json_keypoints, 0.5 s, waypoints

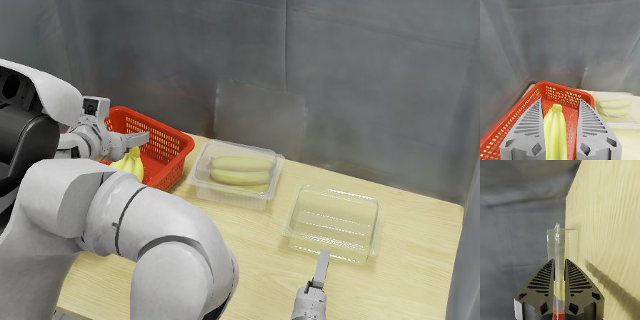R 409 -284 65, 98 16 -9, -9 -2 -100, 25. L 465 217 187, 82 17 -54, 21 -98 0, 90. Camera -352 -443 1062, 66 31 -68, 42 -91 0
{"right": {"points": [291.1, -303.0, 75.2, 411.0, -283.2, 87.1, 407.0, -283.9, 42.1]}, "left": {"points": [366.8, 196.1, 251.8, 477.0, 163.5, 186.9, 453.9, 270.7, 186.5]}}

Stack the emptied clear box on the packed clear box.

{"right": {"points": [329.9, -297.6, 75.4, 450.0, -279.0, 88.0, 446.0, -279.4, 42.1]}, "left": {"points": [366.8, 196.2, 251.7, 477.0, 163.3, 187.0, 453.9, 270.7, 186.4]}}
